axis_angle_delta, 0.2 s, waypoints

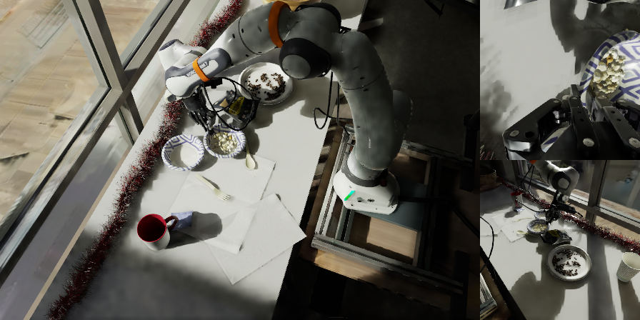R 541 -3 33, -43 19 -88, -86 22 46, 14. Camera 163 713 1179, 17 -48 -86, -94 -35 1

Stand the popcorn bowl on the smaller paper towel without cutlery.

position: -0.2 -0.1 -0.1; rotation: -0.88 -0.44 0.16 0.3; gripper: 1.3
